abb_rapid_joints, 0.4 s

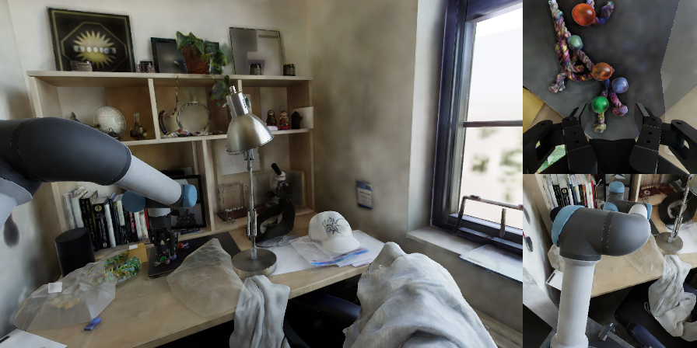R joints -172 -46 74 -118 -90 19, 712 238 60, -1 -1 -100, -19 -98 1, 54. Camera -58 -381 518, 95 26 -19, 26 -96 -6
MoveAbsJ [-171.8,-45.7,74.2,-118.1,-90.1,19.1], vmax, fine, tool0;
g_MoveTo 54.0;

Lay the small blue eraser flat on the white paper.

MoveAbsJ [-171.8,-48.4,71.3,-112.4,-90.1,19.1], vmax, fine, tool0;
g_MoveTo 39.9;
